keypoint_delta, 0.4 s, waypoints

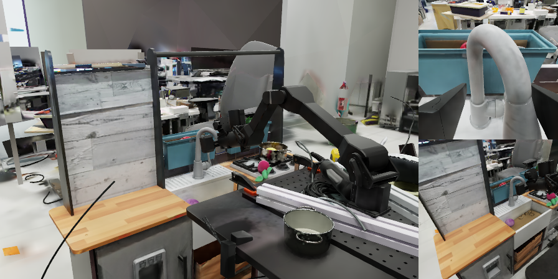R 10 368 1233, -55 29 78, 82 0 58, 62. Camera 530, 0 28 96, 100 0 0

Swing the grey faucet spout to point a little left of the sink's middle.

R486502478500500503509499505
